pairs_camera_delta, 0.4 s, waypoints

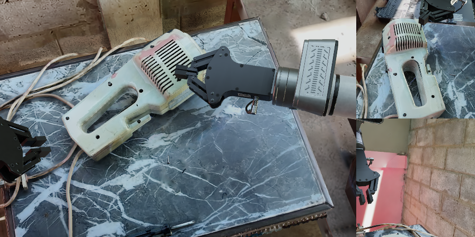R 5 -69 740, -96 -16 21, 21 -94 25, 3. L -193 39 697, 60 0 80, 44 83 -34, 13. Camera 790, 0 -38 -93

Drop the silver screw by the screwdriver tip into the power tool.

R: position x=-1 y=+0 z=+4 rotation rx=-0.4 ry=-1.4 rz=+0.6 grip=-3 | L: position x=-1 y=+0 z=+0 rotation rx=-0.2 ry=-0.4 rz=-0.1 grip=-1
